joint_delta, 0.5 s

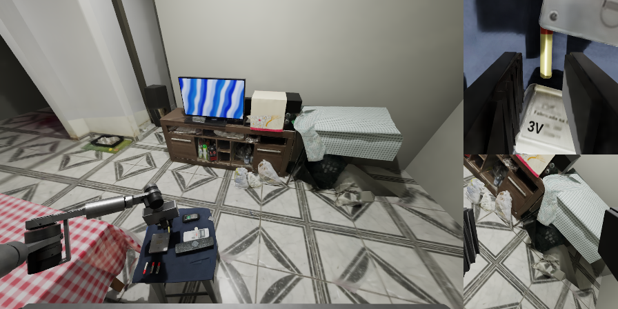R joints 156 12 -52 -108 107 128 8, 350 -514 763, 88 1 -47, 31 -77 57, 72. L joints 48 73 -37 -65 -47 71 105, 533 343 48, 7 4 -100, -35 93 2, 23. Base. Camera 80 1 822, 81 1 -58, 0 -100 -1

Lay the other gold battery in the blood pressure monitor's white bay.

L501504502511500492504501 B500500500
